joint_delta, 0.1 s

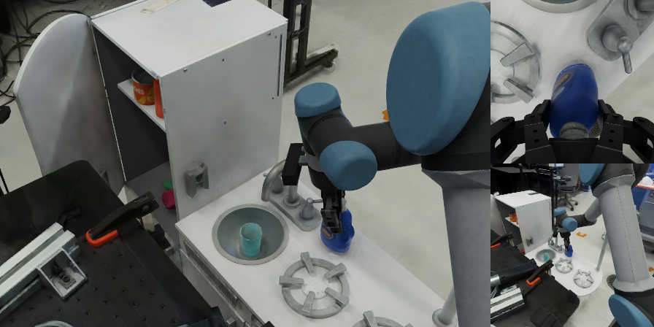R joints -202 -49 102 -136 -102 -62, 573 -149 89, -19 -16 -97, 64 -76 0, 49. Camera 118 403 914, 58 -41 -70, -58 -81 0

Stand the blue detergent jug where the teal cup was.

R499504501494500499460
